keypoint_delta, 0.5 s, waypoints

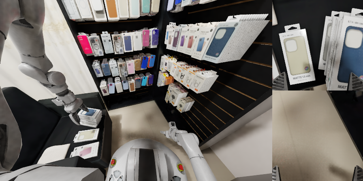R 280 851 365, 3 88 47, 100 1 -8, 119. L -427 506 340, 0 100 1, 7 -1 100, 101. Base. Head 4 39. Camera 683, -3 62 79, 100 5 0

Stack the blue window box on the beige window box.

R500500500 L482500587517499502479500498 B500500499 E500499
